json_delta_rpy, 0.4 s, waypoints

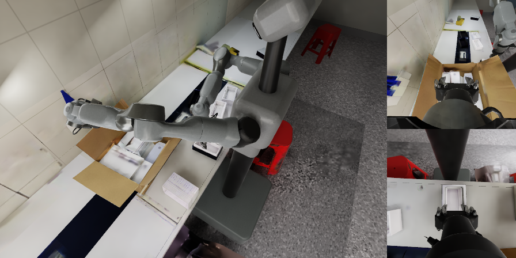R 221 32 48, -21 -2 -98, -6 100 0, 59. L 585 331 343, 6 -58 -81, -99 -11 1, 82. Camera -89 692 1163, 33 -51 -79, -84 -54 0

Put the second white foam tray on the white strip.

{"right": {"position": {"x": 15.4, "y": -34.8, "z": 5.5}, "rotation": {"roll": 0.0, "pitch": -0.2, "yaw": -11.7}, "grip": 0.84}, "left": {"position": {"x": -0.3, "y": -0.2, "z": -0.2}, "rotation": {"roll": 0.0, "pitch": -0.1, "yaw": 0.0}, "grip": 0.93}}
